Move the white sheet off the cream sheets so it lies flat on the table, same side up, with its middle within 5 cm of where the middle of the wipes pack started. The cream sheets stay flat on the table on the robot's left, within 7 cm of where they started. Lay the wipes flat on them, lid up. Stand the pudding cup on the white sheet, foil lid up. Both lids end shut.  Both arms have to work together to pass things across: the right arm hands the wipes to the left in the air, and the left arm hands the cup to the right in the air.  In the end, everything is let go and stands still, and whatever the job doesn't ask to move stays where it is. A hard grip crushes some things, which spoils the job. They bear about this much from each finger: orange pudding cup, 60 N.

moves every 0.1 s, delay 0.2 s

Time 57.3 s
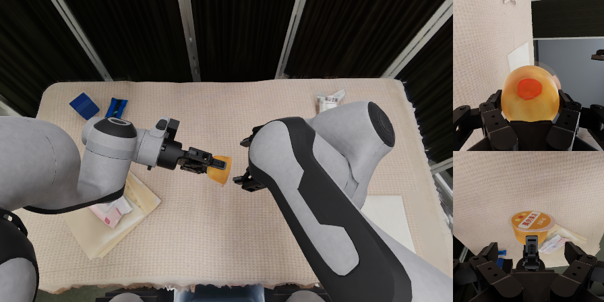C568 R507652304445582511482501402085e553551190 L497671306594530482529405494063e434556244

hold
R497504499
R493507500
R484515501
R476523504
R469533508
R466541510
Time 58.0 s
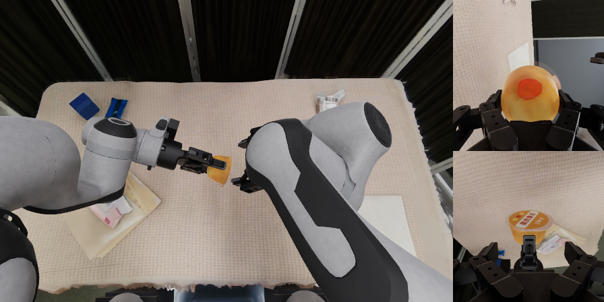C568 R506652303445583510483500402085e554551190 L497671306594530482529405494063e434556244

R471544511
R477543512
R485536513
R489530514
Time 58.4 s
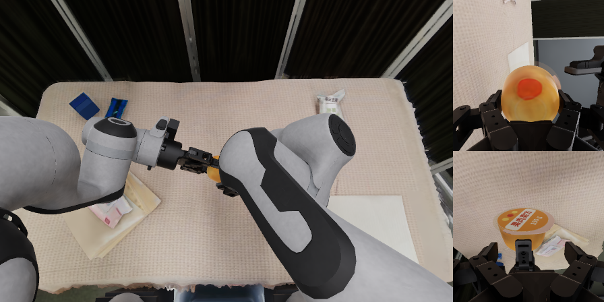C568 R497662303445583510481499402085e553549199 L497671306594530482529405494063e434556244

R492522513
R493517509
R495512508
R496509507
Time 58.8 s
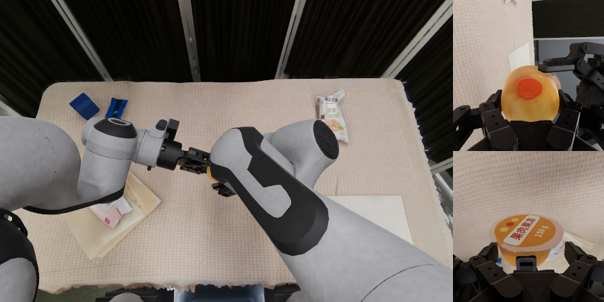C568 R494669304445583510481499402085e551548207 L497671306594530482530405494063e434556244

R496507506
R497506506
R497506506
R498505506
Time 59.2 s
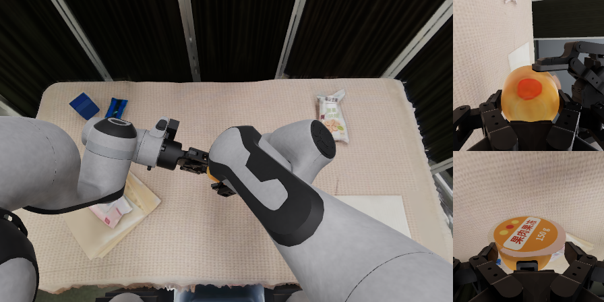C568 R494670305445583509481498402085e551548210 L497671306594530482530405494063e434556244

R498504505
R499502504
R500500502
hold
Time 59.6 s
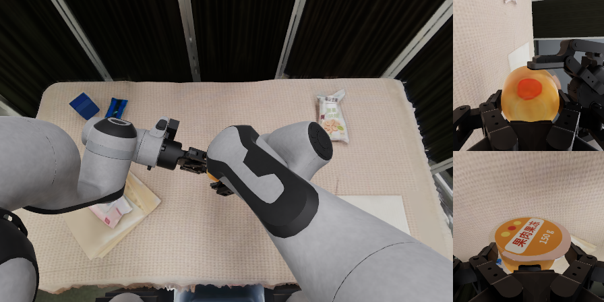C568 R493672306445583510482500402085e550548212 L497671306594530482530405494063e434556244

hold
hold
hold
hold
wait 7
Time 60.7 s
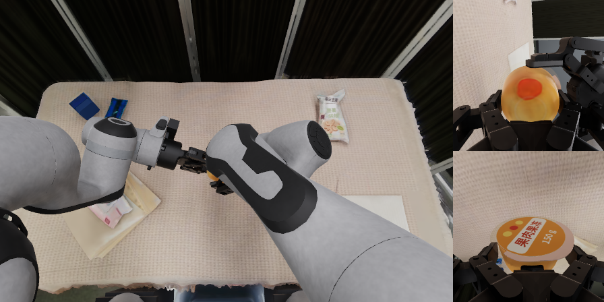C568 R493672306445583511482501402085e550548212 L497671306594530482530405494063e434556244

hold
R501501498
R501501499
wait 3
R500500500500501500460
R500500500500501500460
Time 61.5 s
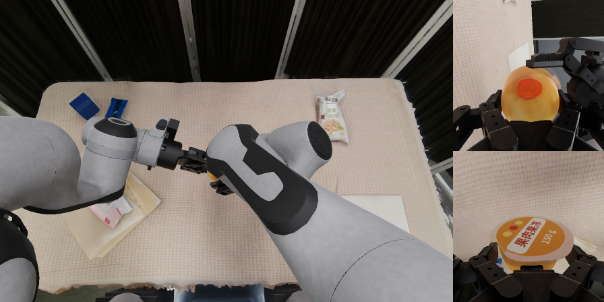C568 R493671306445583511482501402085e550548212 L497671306594530482529405494063e434556244

R500500500500501500460
R500500500500500500460
R499501499499500500460
R499501498499500500460
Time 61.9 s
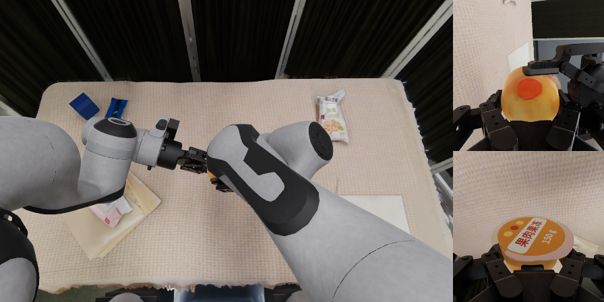C568 R493671306445582512481501402065e550548212 L497671306594530482529405494063e434556244

R499501498499500500460
R499502498499500500460
R499502498
R499502498
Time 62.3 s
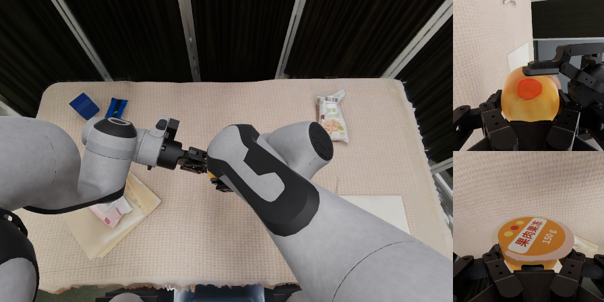C568 R493671306445582512481501402063e550548212 L497671306594530482529405494063e434556244

R499502498
R499501498
R499502498
R498502498
R498502498
R498501499
R500502499 L495499501500500500522
R501502499 L491497502500500500522
R508504497 L479493505500500500522
R517506497 L467490507500500500516
R533507495498500495490 L451484511500499500507
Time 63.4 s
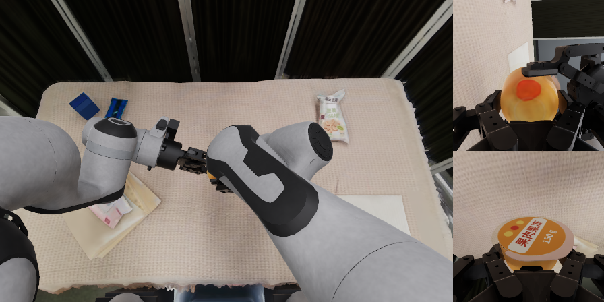C568 R493672306445583511481500402063e550548212 L497671306594530482529405494073e434556244

R548506495497501490490 L440481511
R565507491493503480490 L438477511
R576506486490505472490 L440474510
R583505481487507465490 L445468509497499501500
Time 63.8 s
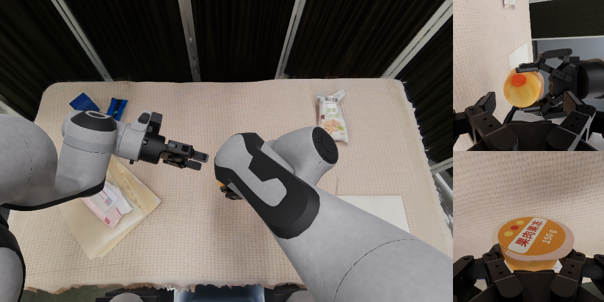C568 R502678302451587506480496402063e550548211 L485666309594529482528404491085e431556243

R586504478485508460490 L448464508496500501500
R588505477485508457490 L454464507496500502500
R589506477484509456490 L458467507496500502500
R589507478484509456490 L468475505496499502500
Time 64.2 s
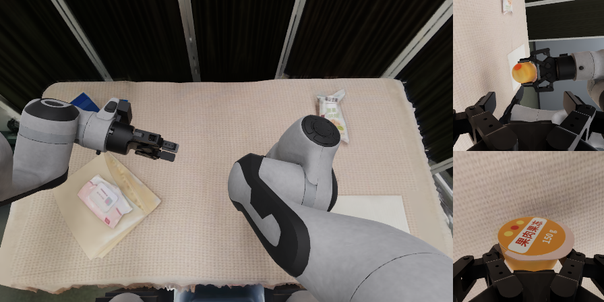C568 R523682296480598494474489404063e549549208 L470658312594529483527404491084e427555240

R587507480483509456490 L476483503496499502500
R584508484482508456490 L485492500496499502500
R581510486481508457490 L491498498496500502500
R579514488481509459490 L495500497496500501500
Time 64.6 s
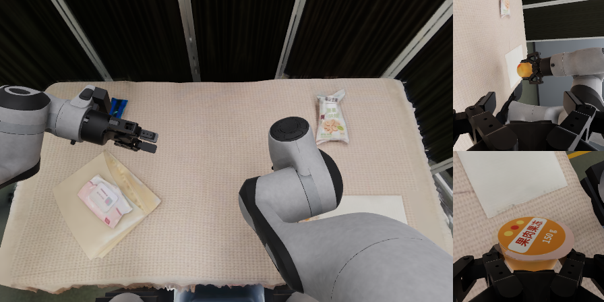C568 R554687284532591474459488409063e545549213 L459649314594529483528404491084e424554237

R578517489481510460490 L495501497496500501500
R576524490482510462490 L495501498497499501500
R575530490482510464490 L495502498497499502500
R565537492486508472490 L495502499497499501500
